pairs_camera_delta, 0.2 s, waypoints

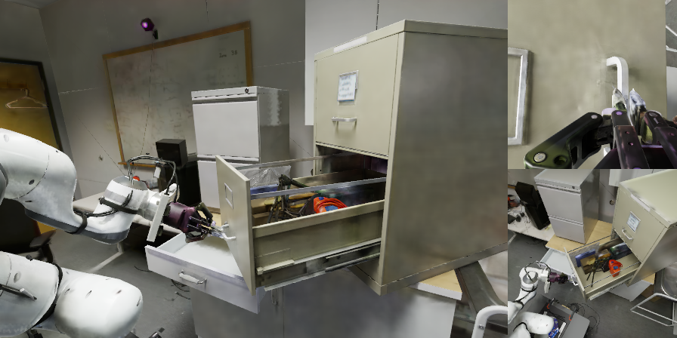R -96 196 744, 94 35 -5, -34 94 9, 12. Camera 586, -5 -97 -24

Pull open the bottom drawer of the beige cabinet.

position x=-8 y=+0 z=+1 rotation rx=+0.1 ry=-1.2 rz=+0.6 grip=-12
